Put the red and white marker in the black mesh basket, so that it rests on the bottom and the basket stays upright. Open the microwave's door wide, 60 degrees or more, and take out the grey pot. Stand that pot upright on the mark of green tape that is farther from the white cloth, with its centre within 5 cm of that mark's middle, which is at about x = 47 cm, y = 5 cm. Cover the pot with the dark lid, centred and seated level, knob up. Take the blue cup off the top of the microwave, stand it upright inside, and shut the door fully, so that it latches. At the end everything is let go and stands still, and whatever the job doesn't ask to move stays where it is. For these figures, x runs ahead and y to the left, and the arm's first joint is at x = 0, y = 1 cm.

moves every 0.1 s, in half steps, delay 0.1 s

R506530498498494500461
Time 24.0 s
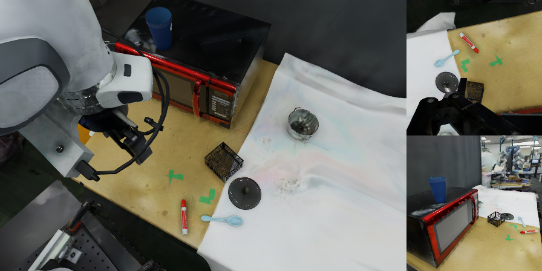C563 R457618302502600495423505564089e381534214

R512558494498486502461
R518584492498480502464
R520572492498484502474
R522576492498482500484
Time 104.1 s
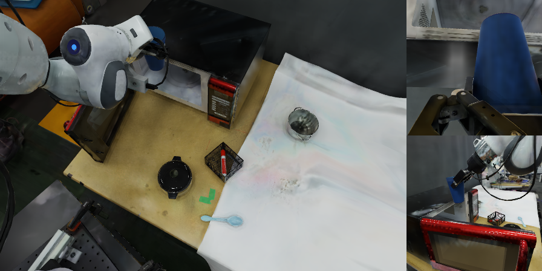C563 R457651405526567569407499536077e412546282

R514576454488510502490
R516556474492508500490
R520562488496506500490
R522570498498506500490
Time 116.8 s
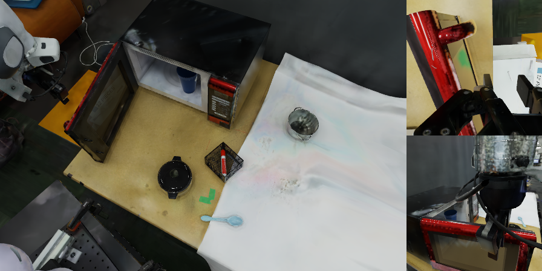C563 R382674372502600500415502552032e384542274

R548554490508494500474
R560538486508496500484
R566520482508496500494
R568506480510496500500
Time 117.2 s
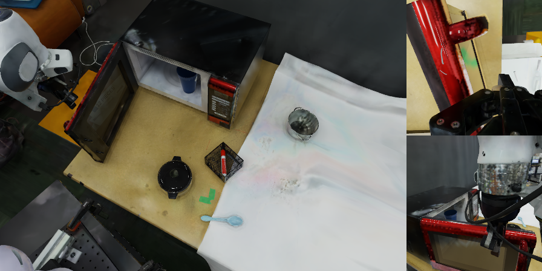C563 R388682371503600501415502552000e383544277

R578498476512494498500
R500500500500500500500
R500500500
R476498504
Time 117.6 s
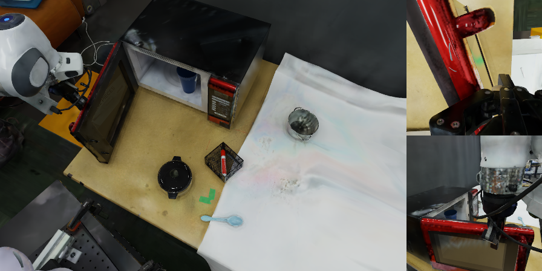C563 R394684370504600502415502553000e385544278

R482498504
R490500502
R518500492506498498500
R544498482510494498500
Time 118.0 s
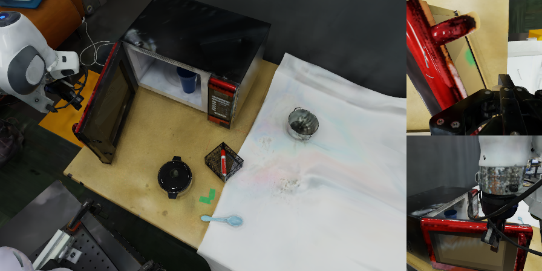C563 R392683370503600502415502552000e384544278

R574498476512494498500
R594496467514494496500
R592492467512494498500
R596488467512494496500
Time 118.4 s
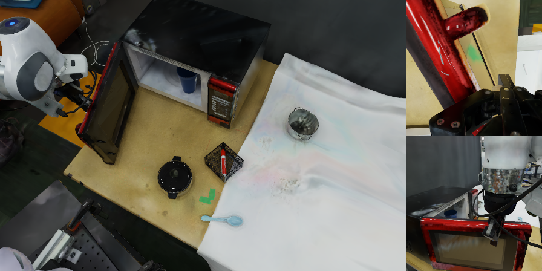C563 R400684369505600505415502553000e386544278

R596488471512492496500
R598488475514492496500
R574488480512492496500
R576488484510494496500
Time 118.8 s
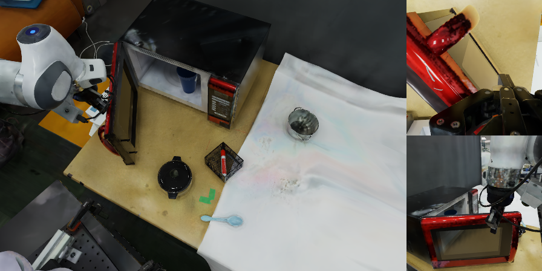C563 R416684367507599509415501553000e391543277

R578488490512494496500
R588486495512492496500
R572488496512494498500
R576490502512494496500
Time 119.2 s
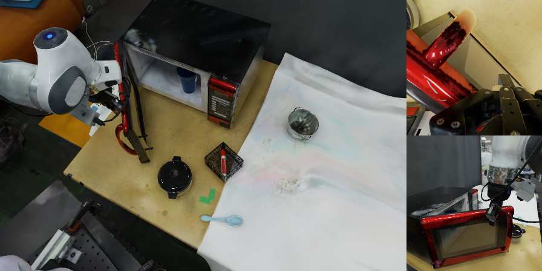C563 R426684367509599512415502552000e394542278

R578494512512494496500
R584496519512494496500
R568498518510494496500
R576500530510494494500
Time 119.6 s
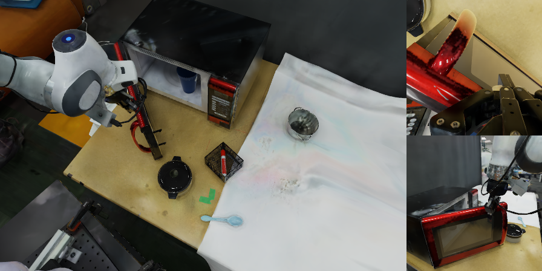C563 R438683368510598516415500552000e398543279

R580502538512494492500
R588502547512494492500
R572504540510494492500
R574504548510494492500
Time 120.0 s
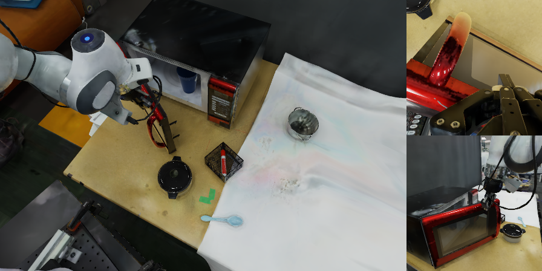C563 R449682372511598519415500552000e402545282

R576504554512494492500
R582502563512494492500
R570502552510496492500
R570502560510496492500
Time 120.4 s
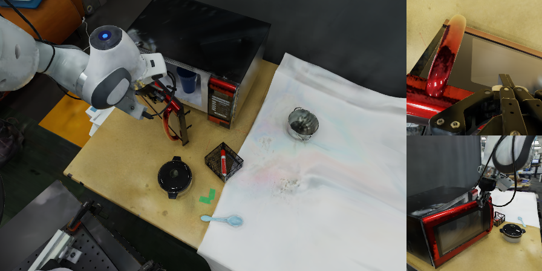C563 R459682379513597523415499552000e406549286

R570504566512496492500
R574502576512494492500
R562502562510494492500
R558502562508496492500
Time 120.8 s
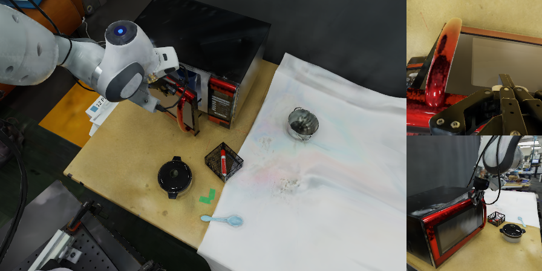C563 R467682387515595526414499552000e409553291

R552504562508496494500
R538502548506496496500
R536502546504494496500
R534502542502494498500
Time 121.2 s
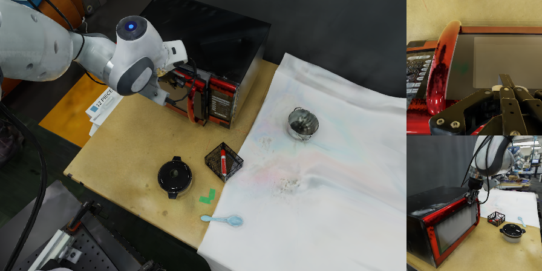C563 R472683393517594528415500552000e411557294

R526500534
R526500532
R530496540504496496500
R532494540506496494500
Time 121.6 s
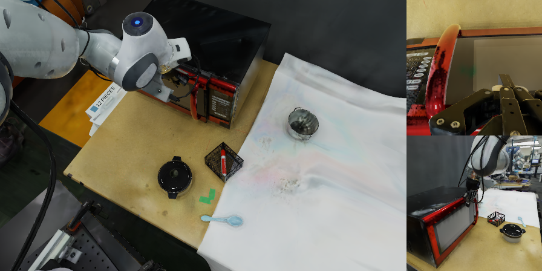C563 R473684395515595527414499552000e412559296

R536492546506496494500
R538492552508496492500
R538490552510496492500
R542490556510496490500
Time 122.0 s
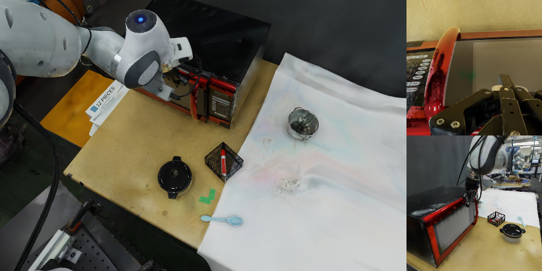C563 R473684395513596525414499552000e413560296

R544490560512496490500
R544488560512496488500
R546488564512496488500
R546488568512496488500
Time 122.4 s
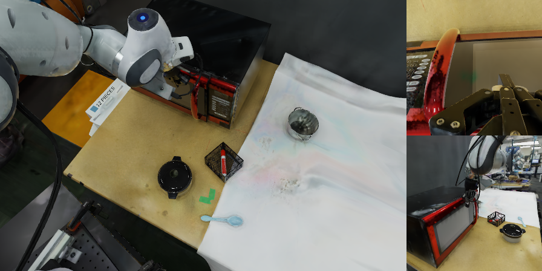C563 R474685396513596524414498552000e413561297

R546488566512496488500
R542490558512496488500
R540488554512496488500
R540488554514496488500
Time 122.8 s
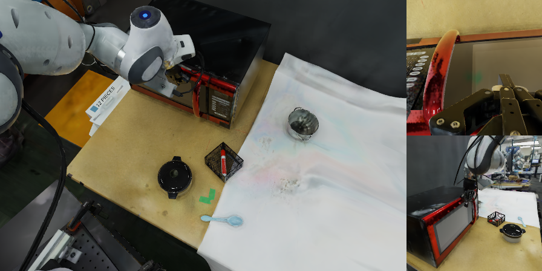C563 R474685397512596524414498552000e414562298

R540486554514496488500
R540486554514496488500
R540486554514496488500
R540486554514496488500
R540486554514496488500
R528484526514496488540
R514480500514496488540
R500476474514496488540
R490474472512496490540
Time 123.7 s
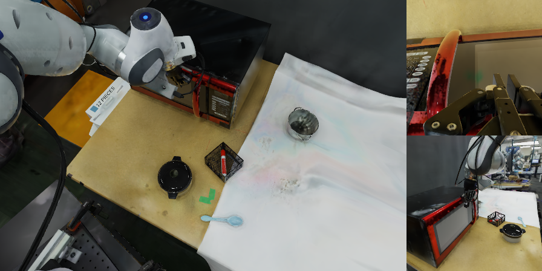C563 R475685397514596525414499552018e414562297

R474462448510496492540
R464454426506494494540
R457448408504496496540
R463452414504496496539
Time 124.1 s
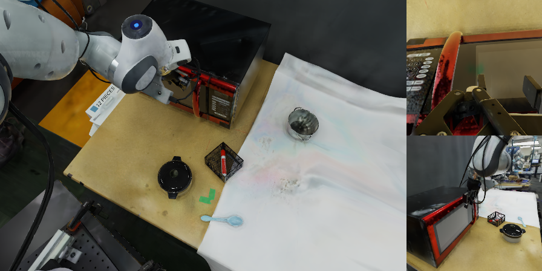C563 R472683392516595528415499552060e412557293

R471416414502494496530
R475382414502494496520
R484394430502494496511
R482424442
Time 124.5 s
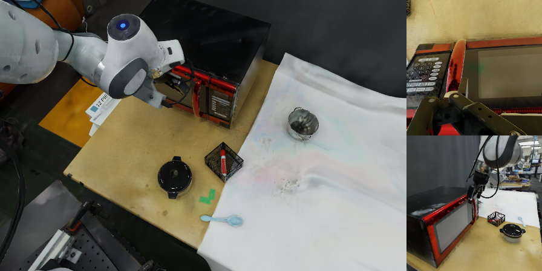C563 R470672384518594529414500551090e409549286

R484460454
R490486464
R494496472
R496496478
